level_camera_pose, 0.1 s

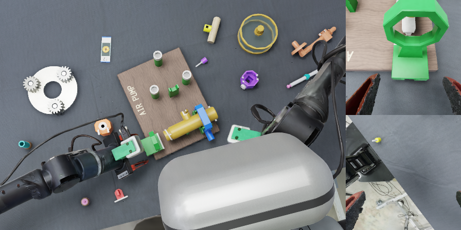R 202 864 59, -6 99 -13, 35 14 93, 91. L -89 986 84, 65 70 29, 40 0 -92, 64. Camera 1037, 0 98 17, 100 0 0
R550716265494599487535514593091 L478746271565570529540500408064

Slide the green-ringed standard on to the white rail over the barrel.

L479748272565571528540500408064
